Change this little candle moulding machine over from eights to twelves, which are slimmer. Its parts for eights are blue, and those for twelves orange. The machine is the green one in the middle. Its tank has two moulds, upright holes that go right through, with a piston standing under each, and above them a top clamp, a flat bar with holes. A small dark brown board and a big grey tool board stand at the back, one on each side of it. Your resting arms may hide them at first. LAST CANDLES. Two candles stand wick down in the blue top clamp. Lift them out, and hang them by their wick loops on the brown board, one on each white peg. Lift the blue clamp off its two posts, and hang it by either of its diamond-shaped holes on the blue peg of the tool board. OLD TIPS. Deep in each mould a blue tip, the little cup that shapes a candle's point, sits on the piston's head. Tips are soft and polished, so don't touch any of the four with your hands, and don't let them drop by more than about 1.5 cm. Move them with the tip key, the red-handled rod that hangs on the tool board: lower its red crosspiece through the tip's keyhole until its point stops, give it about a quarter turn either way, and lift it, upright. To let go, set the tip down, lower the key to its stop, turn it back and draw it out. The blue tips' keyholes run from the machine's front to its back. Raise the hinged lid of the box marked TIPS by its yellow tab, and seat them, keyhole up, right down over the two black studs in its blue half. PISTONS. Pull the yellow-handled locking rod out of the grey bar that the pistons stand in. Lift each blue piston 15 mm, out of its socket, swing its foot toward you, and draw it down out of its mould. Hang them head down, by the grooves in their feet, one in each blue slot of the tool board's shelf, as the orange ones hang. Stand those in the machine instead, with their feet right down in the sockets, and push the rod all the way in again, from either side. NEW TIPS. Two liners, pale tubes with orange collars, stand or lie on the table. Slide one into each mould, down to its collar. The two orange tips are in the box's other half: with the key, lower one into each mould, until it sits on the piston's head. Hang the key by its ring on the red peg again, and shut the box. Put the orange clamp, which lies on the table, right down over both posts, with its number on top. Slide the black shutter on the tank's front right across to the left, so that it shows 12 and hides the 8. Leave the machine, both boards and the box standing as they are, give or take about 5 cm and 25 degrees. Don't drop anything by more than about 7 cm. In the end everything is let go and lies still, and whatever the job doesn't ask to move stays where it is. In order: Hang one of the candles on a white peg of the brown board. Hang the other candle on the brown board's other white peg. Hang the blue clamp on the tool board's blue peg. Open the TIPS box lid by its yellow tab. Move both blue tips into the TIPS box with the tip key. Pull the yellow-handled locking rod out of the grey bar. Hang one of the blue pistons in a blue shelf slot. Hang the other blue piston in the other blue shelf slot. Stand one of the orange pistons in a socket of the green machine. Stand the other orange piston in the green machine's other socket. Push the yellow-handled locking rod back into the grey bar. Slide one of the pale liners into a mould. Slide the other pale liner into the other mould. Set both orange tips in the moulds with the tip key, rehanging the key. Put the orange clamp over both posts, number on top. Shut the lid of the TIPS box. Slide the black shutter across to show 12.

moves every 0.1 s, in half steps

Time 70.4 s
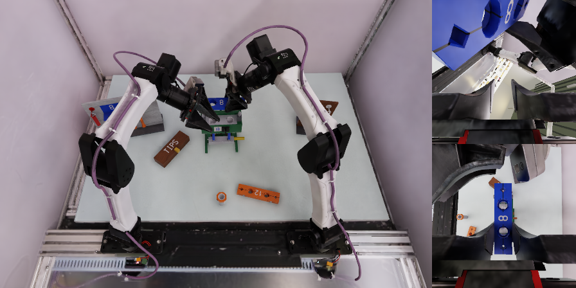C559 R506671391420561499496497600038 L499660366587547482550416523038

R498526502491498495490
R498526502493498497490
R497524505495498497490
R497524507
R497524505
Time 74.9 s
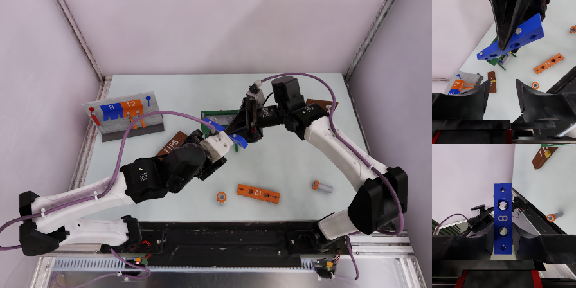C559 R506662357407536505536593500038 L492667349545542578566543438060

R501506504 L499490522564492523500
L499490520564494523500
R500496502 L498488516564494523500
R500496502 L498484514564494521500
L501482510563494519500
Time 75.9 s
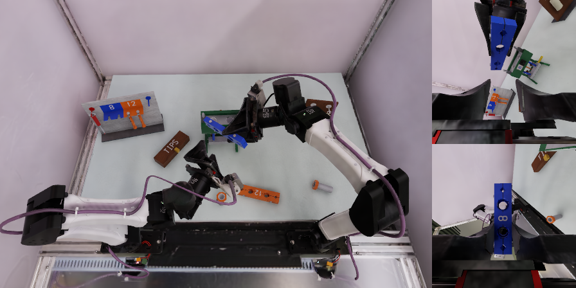C559 R506662357407535507535594501038 L495668351546496589542589482060

L503482506546498513500
L506478511533498505500
L508478515520500499500
L507486517514500498500
L509498519510500502500
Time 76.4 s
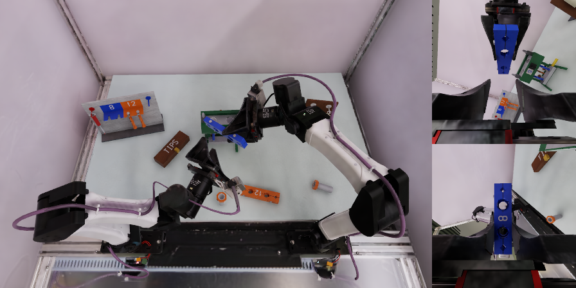C559 R506662357407535507535594501038 L496665352546483587538592498060

L513502518509502503500
L517504518507502503500
L514504514
L511502508
L509500505
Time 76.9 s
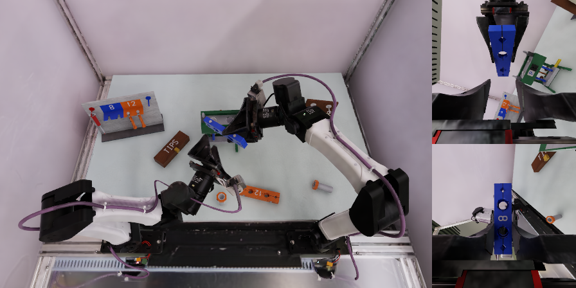C559 R506662357407535507535594501038 L497665354547482586536593500060

L509500505
L507500505
L507500505
L505500505
L503498504
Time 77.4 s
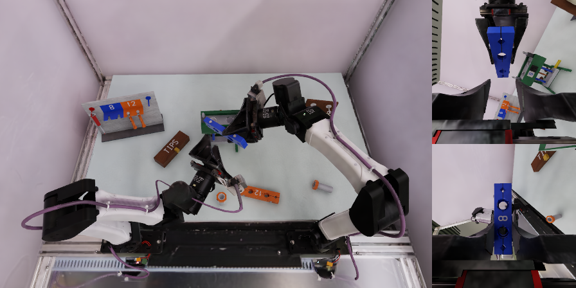C559 R506662357407535507535594501038 L498665355547481586536593501060

hold
hold
hold
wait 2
L505500509
L511498519
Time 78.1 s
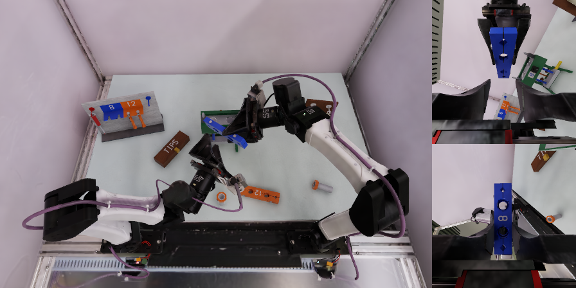C559 R506662357407535507535594501038 L498665355547480586537593501060

L514498526
L518500526
L518502524
L517502522
L514504514
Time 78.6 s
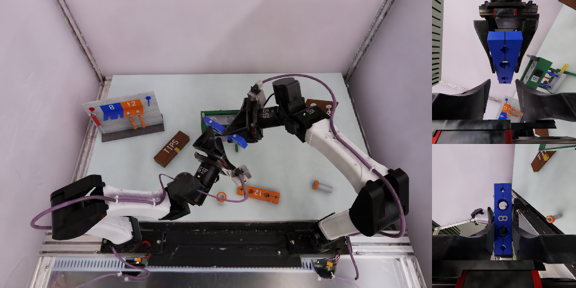C559 R506662357407535507535594501038 L500663361546479586537593503060

L514506512
L514508510
L512508512
L512508514
L512508514
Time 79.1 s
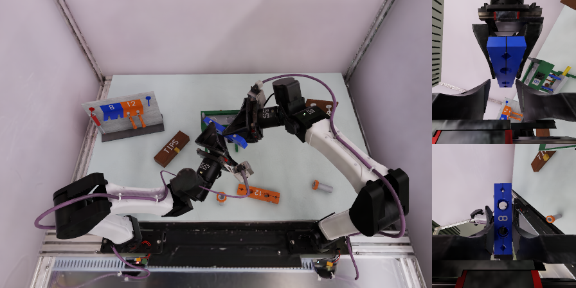C559 R506662357407535507535594501038 L502662363546478586537593503060

L512510514
L509512509
L507512505
L504512501
L504510499
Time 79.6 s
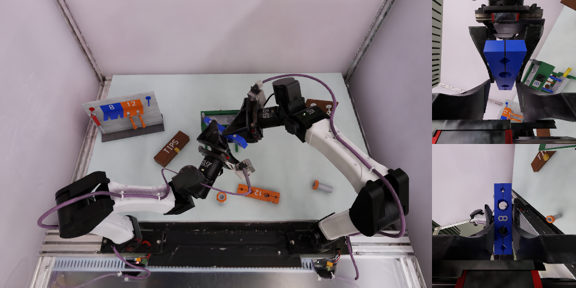C559 R506662357407535507535594501038 L503662365547479586537593503060

L504510499
L502510500
L502510500
L502506500
hold
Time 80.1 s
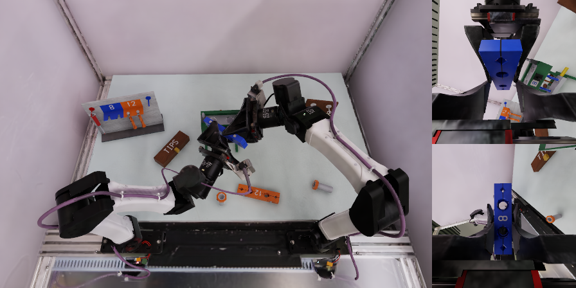C559 R506662357407535507535594501038 L503663365547481586537593501060

hold
hold
hold
hold
L500498500502500500460
L498498500502500500460
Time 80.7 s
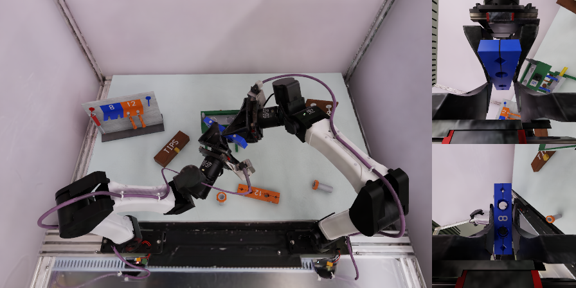C559 R506662357407535507535593501038 L503663365547481586537593500044

L500498500502500500460
L500498500502500500464
L500498500502500500464
L500498500502500500464
hold
hold
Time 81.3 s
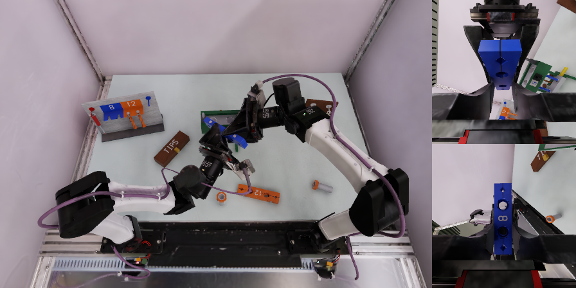C559 R506662357407535507536593501038 L503663365547481586537593501038

hold
hold
hold
hold
R498498498498500500516
R498498498500500500516
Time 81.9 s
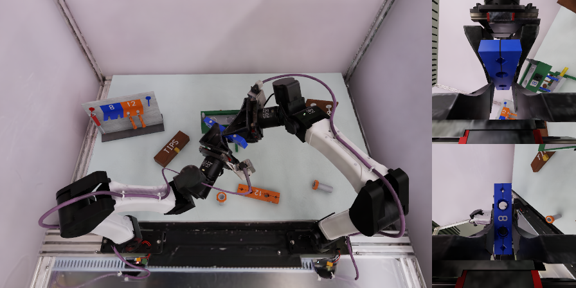C559 R507662357407535507536593501044 L503663365547480586537593501038

R498498498500500500515
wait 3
L498504500
R522492499
R544484497 L498504500
R565486500512500498500
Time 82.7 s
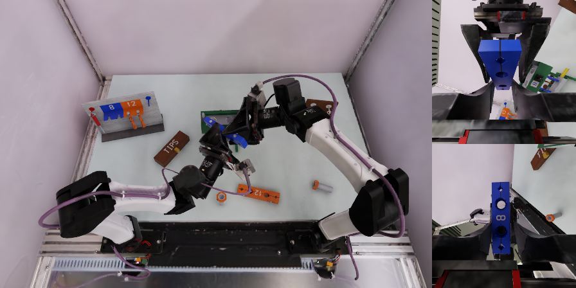C559 R508663357407536506536593500053 L503663365547480586537593501038

R576486505526502498500
R566490508544500497500 L481514493495496495490
R554502512554500496500 L463522485494492489490
R542518512558498493500 L441538499489486477490
R535530515560498493500 L425544515484482464490
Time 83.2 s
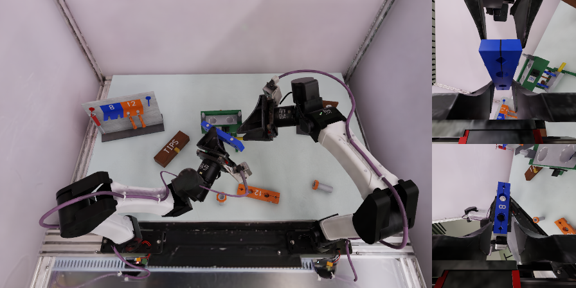C559 R518663359407534514537591519053 L500668364546482587537593500038

R527522518550500495500 L436524520486484462490
R528516526554502496500 L431526528485482456490
R529512530558504495500 L430534533485480452490
R526510526550506497500 L443536525486484460490
R529512530554506496500 L439546527484482458490
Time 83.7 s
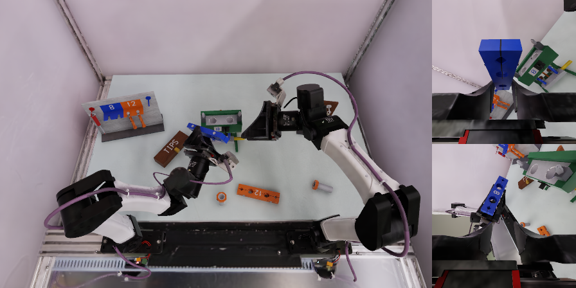C559 R521667361407532519537585539053 L489673370533481592554584499038

R529512534558506495500 L440548529481482456490
R527510530552508494500 L445542524484486462490
R529512532554508494500 L440548529484484460490
R529510534558508495500 L440554529483484456490
R527508532552508494500 L451548524484486464490
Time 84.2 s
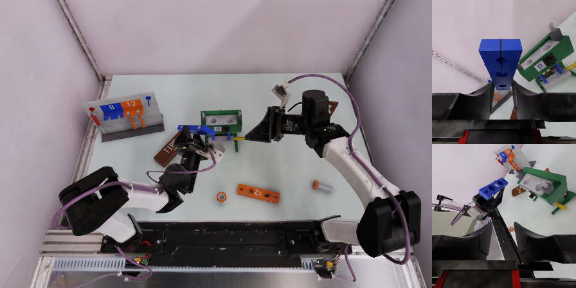C559 R524671363407527526538573557053 L480679375520483596570572498038

R529508534554508494500 L445552526482484460490
R530506536560508495500 L441552527483484456490
R529504530552508496500 L449548522484486464490
R531508532554508496500 L443560525481484465490
R529502534558506495500 L445564526480486461490
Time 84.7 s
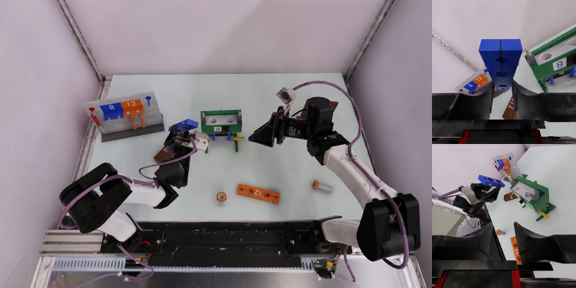C559 R528676367408521534540555573053 L468686382505487599585553502038

R527500528552506496500 L455558521481488468490
R528502528554506496500 L447566526479486467490
R528500528558504495500 L451572526479488465490
R526498524552504496500 L463564520481492468490
R526500524554504496500 L453568525479488467490
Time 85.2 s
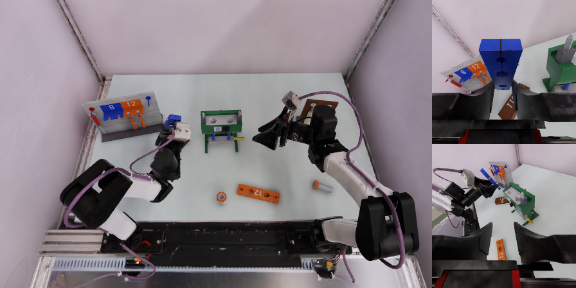C559 R531679371409514540542535584053 L457693388491495600593536510038

R526500526558504495500 L455568525478490463490
R524502523550504497500 L463558522481492468490
R526508526552504494500 L456562527481490465490
R529510530554504494500 L460562530482490460490
R526508526548504495500 L470550527485492466490
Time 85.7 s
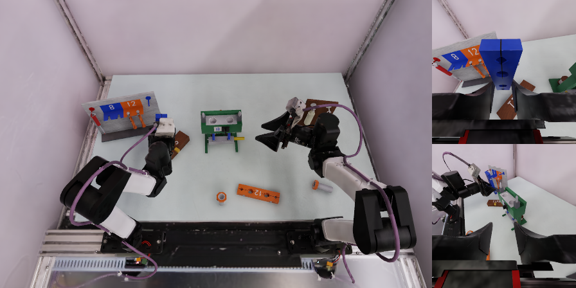C559 R534681373409505542542514590053 L448702391484506599597522514038

R521502519534506497500 L465546534484490464490
R514490512524504498500 L473538534486492464490
R511486508518504499500 L473534536489492465490
R511494506512504498500 L477532538490492473490
R511500506508506499500 L489526536493496479490
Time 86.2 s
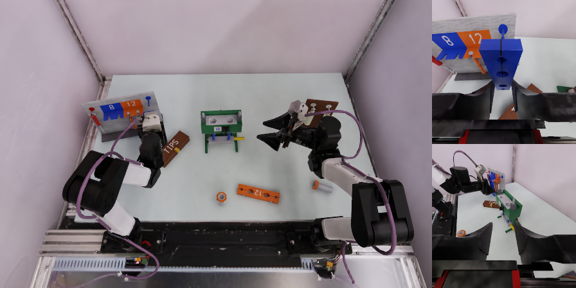C559 R536681375409500542542501591053 L439710397478518596597506522038

R511504506504506497500 L497518537496500484490
R507504505 L501508530498500488490
R505500505 L500504526499500492490
L502500526499500494490
L500500526
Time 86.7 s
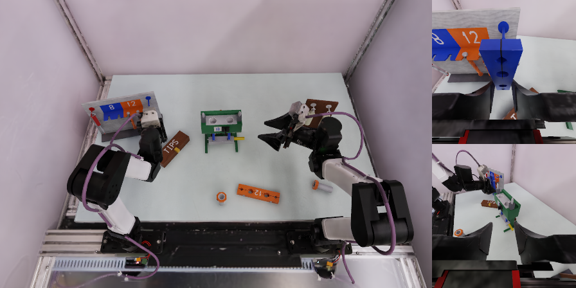C559 R536681376410500543543499590053 L438711402479520596598502521038

L498500527
L498502527
L500502524
L499500518
R500496502 L500498512
